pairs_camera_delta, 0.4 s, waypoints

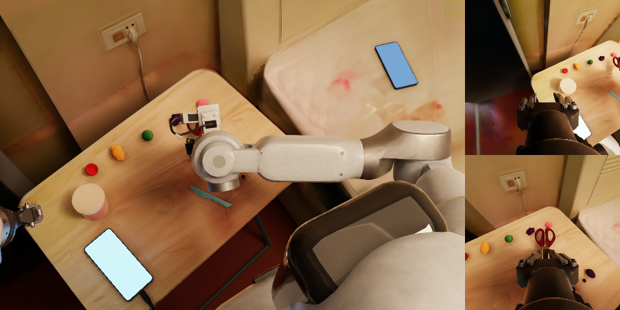R -67 -37 1150, -13 -15 98, 98 -18 10, 19. L -398 118 939, -13 4 99, 95 -27 13, 49. Camera 1187, 0 -44 -90

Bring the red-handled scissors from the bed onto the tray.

R: position x=-5 y=+23 z=+30 rotation rx=-0.4 ry=+0.2 rz=-0.4 grip=-19 | L: position x=+0 y=+1 z=-1 rotation rx=+0.2 ry=+0.1 rz=+0.2 grip=+1
